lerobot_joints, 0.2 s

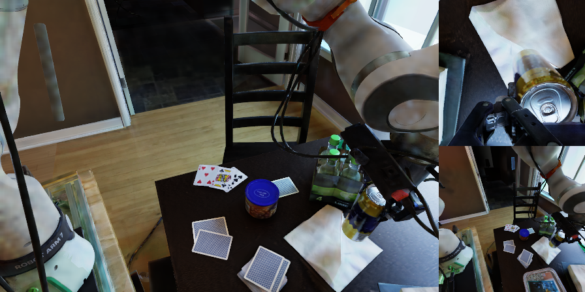R joints -18 31 -8 -103 12 132 -11, 585 -262 162, 0 9 -100, 37 93 8, 59. Camera 149 -400 623, 38 66 -65, 85 -53 -3
{"j1.pos": -18.4, "j2.pos": 31.2, "j3.pos": -7.8, "j4.pos": -103.2, "j5.pos": 11.9, "j6.pos": 132.0, "j7.pos": -10.9, "grip.pos": 67}

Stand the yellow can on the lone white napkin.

{"j1.pos": -14.1, "j2.pos": 25.1, "j3.pos": -9.8, "j4.pos": -115.2, "j5.pos": 7.3, "j6.pos": 140.1, "j7.pos": -7.0, "grip.pos": 50}
